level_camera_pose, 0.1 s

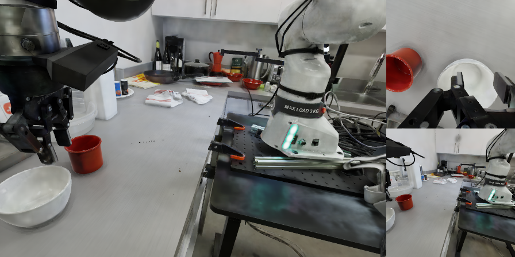R -225 199 275, -5 99 11, 6 12 -99, 44. Camera 373, 3 45 89, 100 -7 0
R444550319495599511506512401044

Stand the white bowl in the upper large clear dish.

R436554312489598516508517402045
